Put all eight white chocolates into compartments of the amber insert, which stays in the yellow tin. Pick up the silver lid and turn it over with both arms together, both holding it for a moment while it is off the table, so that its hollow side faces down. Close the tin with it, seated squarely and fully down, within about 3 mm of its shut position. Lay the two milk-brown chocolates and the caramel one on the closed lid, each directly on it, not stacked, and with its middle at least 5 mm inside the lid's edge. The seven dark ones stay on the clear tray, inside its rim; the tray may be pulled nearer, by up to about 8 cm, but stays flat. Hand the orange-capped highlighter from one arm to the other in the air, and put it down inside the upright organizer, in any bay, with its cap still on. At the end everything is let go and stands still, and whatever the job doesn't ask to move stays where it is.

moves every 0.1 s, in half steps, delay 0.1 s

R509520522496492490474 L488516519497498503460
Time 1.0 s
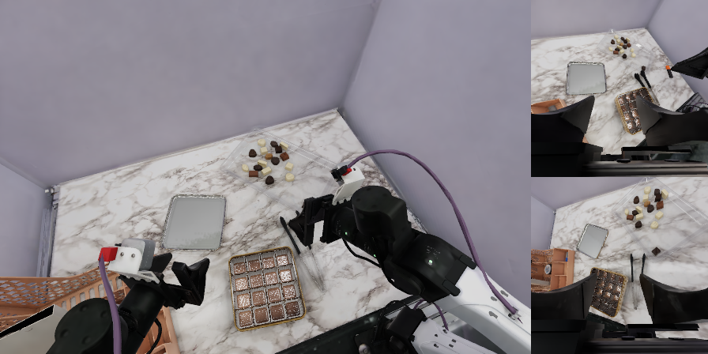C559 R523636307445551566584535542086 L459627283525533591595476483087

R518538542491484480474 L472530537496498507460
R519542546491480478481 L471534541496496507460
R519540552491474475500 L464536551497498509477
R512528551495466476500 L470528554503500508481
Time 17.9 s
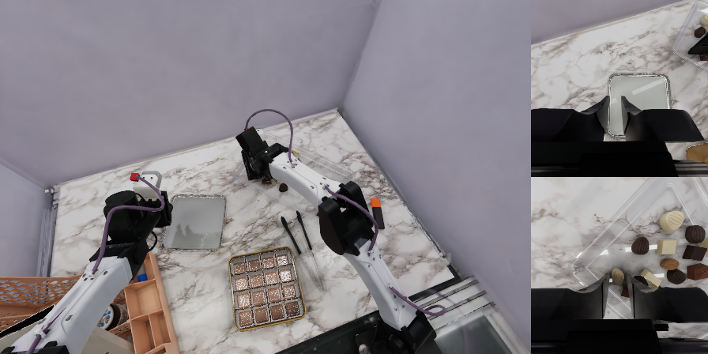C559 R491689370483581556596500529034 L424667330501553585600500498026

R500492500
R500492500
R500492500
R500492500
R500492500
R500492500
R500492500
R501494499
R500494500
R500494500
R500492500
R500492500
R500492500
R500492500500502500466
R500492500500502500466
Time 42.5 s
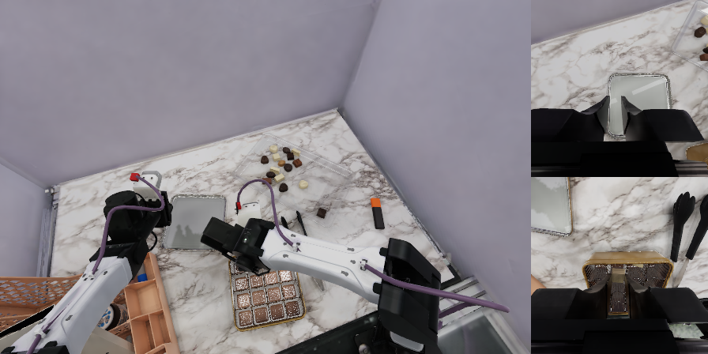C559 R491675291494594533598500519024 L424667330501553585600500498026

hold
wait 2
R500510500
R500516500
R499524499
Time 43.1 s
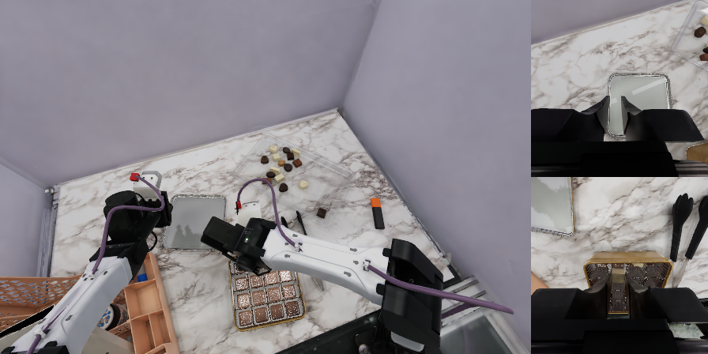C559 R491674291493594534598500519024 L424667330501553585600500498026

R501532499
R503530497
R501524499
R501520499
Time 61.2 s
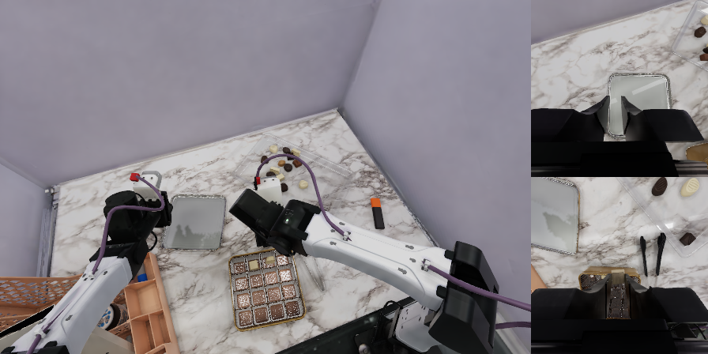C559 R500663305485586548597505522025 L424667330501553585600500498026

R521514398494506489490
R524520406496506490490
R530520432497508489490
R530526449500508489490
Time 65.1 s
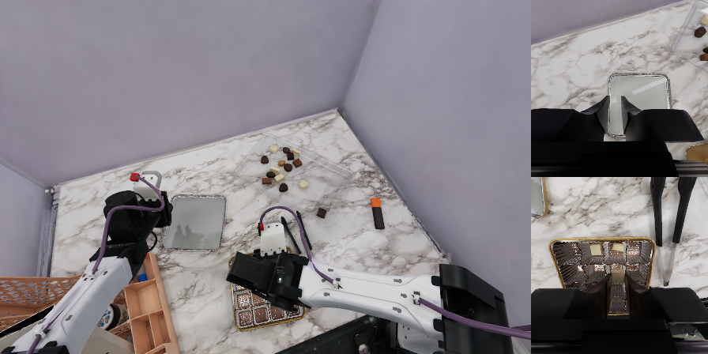C559 R504677283492588546598499519025 L424667330501553585600500498026

R492508500499498501505
R494504500
R496502499
hold
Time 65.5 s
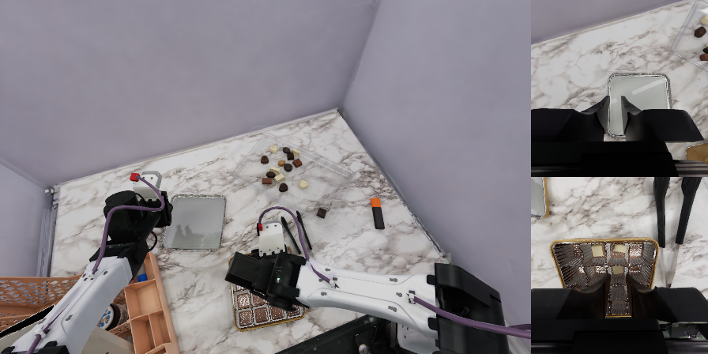C559 R503677283491588547598500519030 L424667330501553585600500498026

hold
R503468503
R506436506
R512416522499500499521
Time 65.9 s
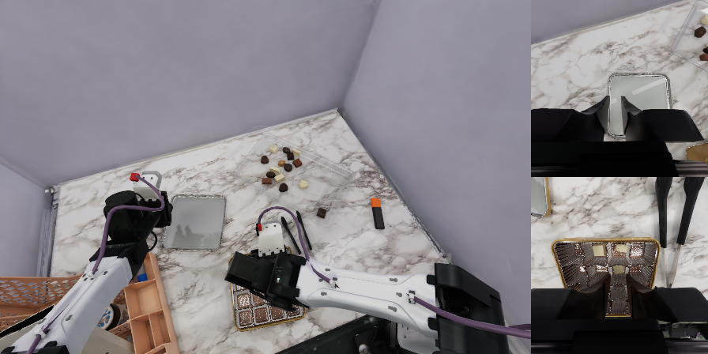C559 R503677283491588546598500520030 L424667330501553585600500498026

R513402541499502501521
R526420565497502503515
R539438577
R538454570496500501500
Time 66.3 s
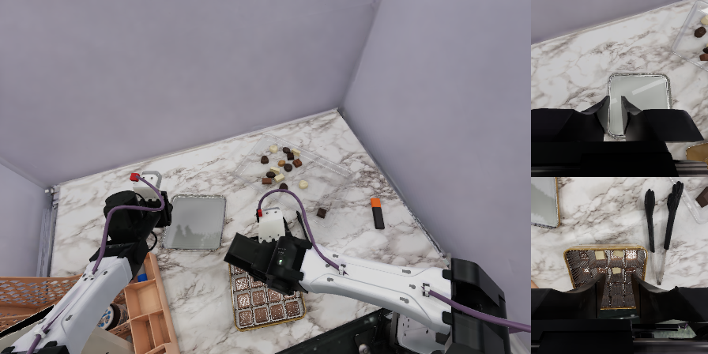C559 R504669289492589544598499518051 L424667330501553585600500498026

R532462570
R524464573499496504500
R524470582499496504500
R523474589497496506500
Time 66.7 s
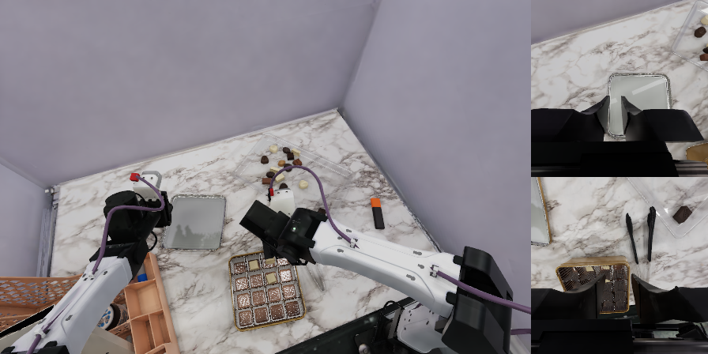C559 R511667301495591542599498516051 L424667330501553585600500498026

R518480593497496506500
R517486592497494503500
R517488592497494503500
R516486593499494504500
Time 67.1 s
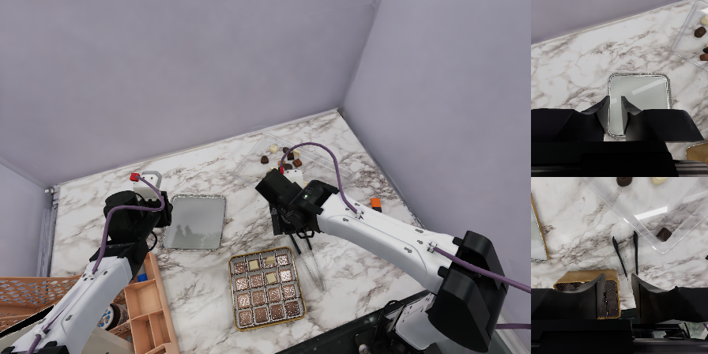C559 R516667314496592539599498515051 L424667330501553585600500498026

R518484593499494504500
R521486593499496504500
R521488593499496504500
R521490585
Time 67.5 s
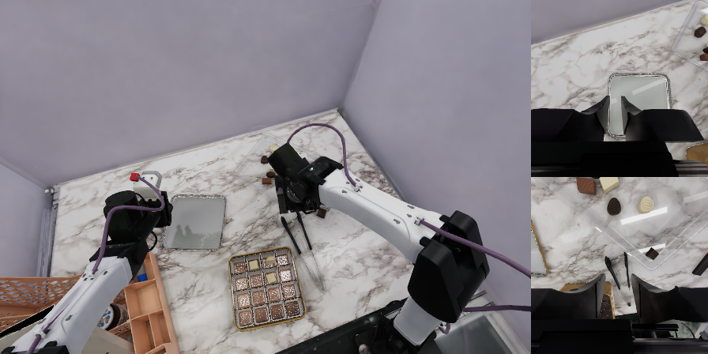C559 R520667328495593537599499515051 L424667330501553585600500498026

R524496582496496501500
R527500582496496501500
R524500573
R525506569
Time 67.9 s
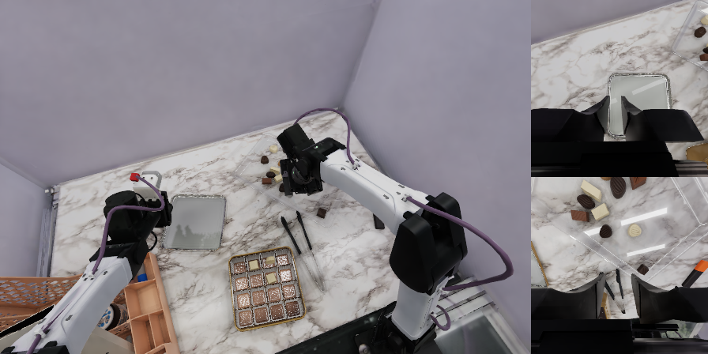C559 R524669342495593536599500514051 L424667330501553585600500498026

R524506562
R516504561499496501500
R511500547
R510500538
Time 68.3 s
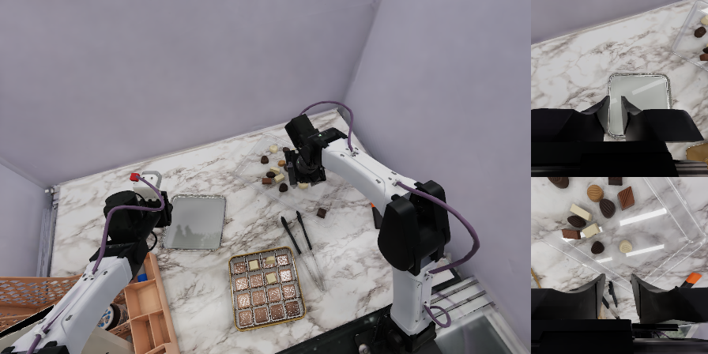C559 R528672351495594534599500515051 L424667330501553585600500498026

R509498528
R508496530
R509494531
R507496527
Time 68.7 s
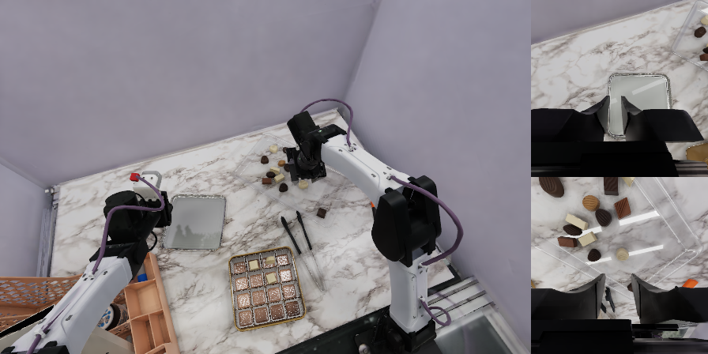C559 R530675355495594533599500516051 L424667330501553585600500498026

R506494525
R503492525
R505492527
R505492524
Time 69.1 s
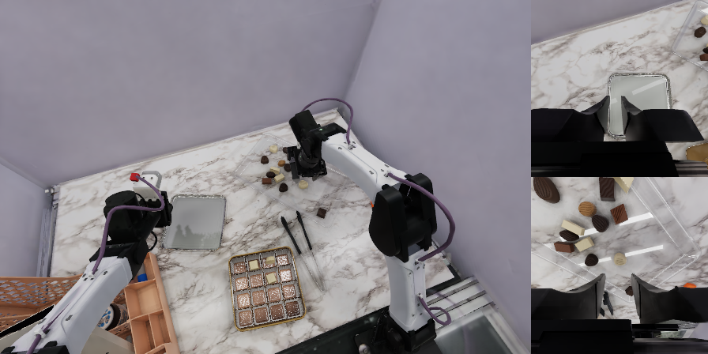C559 R531676358495594533599499516051 L424667330501553585600500498026

R505490518
R503486514
R500484511
R499482510
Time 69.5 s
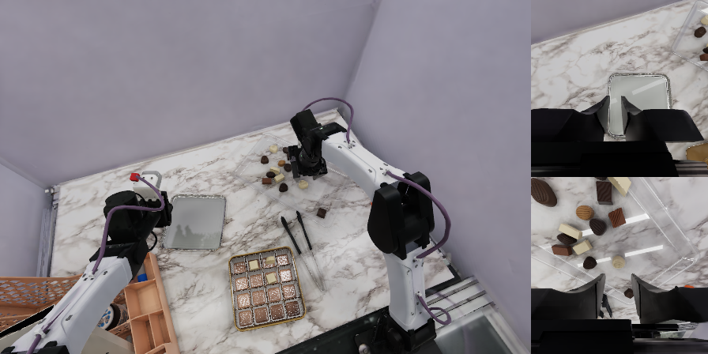C559 R531677359495594533599499516051 L424667330501553585600500498026

R499482510
R500482511
R499484510
R500492506
hold
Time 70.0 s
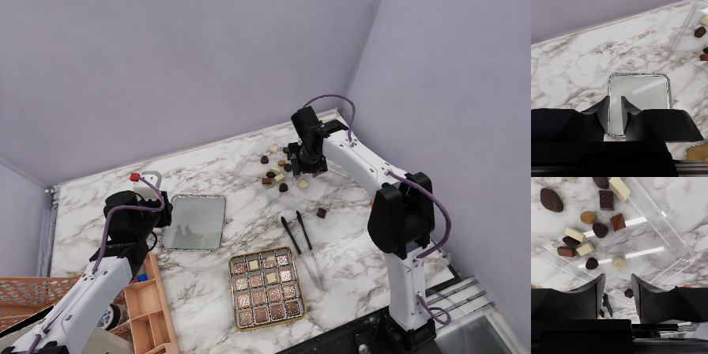C559 R531675361494594535599501516051 L424667330501553585600500498026

R500504497
hold
hold
hold
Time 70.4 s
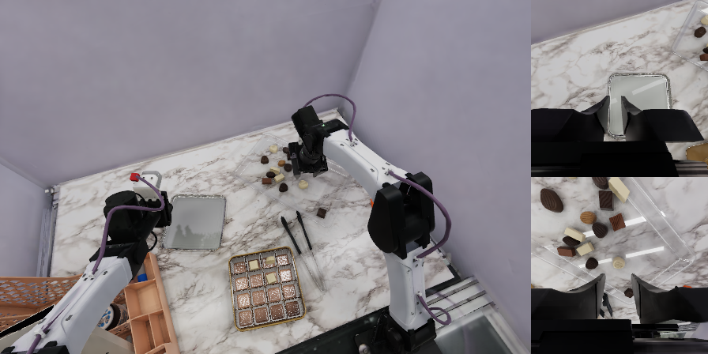C559 R531675360494594534599501516051 L424667330501553585600500498026

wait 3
R500518500500500500491
R500534500500502500491
R500534500500502500493
R501544499
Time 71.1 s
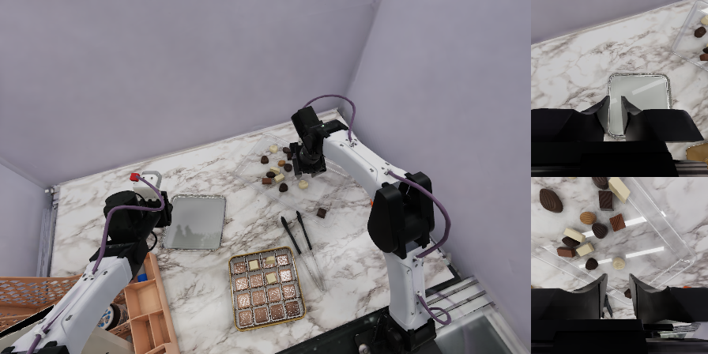C559 R531676360494594534599501516042 L424667330501553585600500498026

R500544500
R499538501
R500536503
R500532503
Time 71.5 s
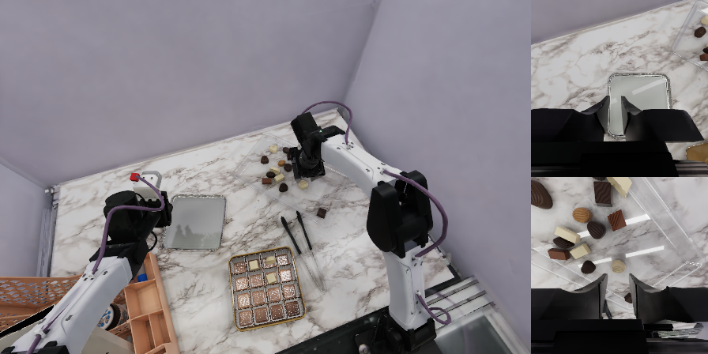C559 R531681360494594533599500516042 L424667330501553585600500498026

R500530503
R500530500
R500530500
R501526499
